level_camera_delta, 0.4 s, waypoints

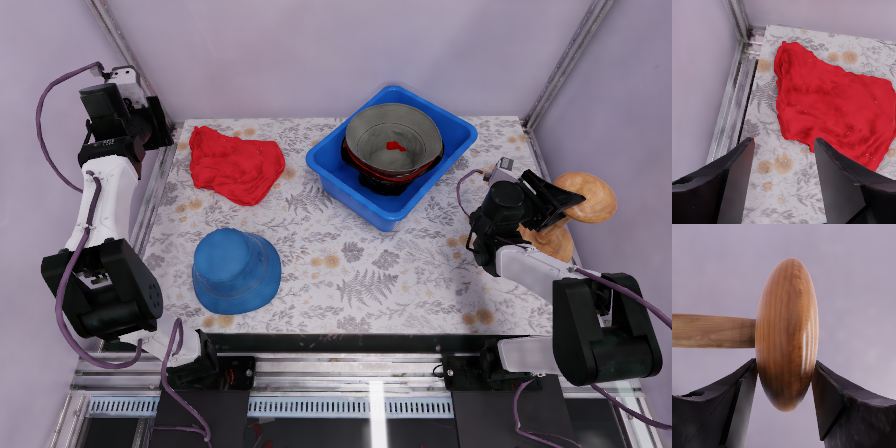R 457 620 409, 91 1 42, 0 -100 1, 43. L -416 588 594, -15 45 88, 99 0 17, 50. Camera 859, -2 86 51, 100 2 0

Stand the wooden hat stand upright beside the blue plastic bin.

R371499500500447500457 L500500500500500500499
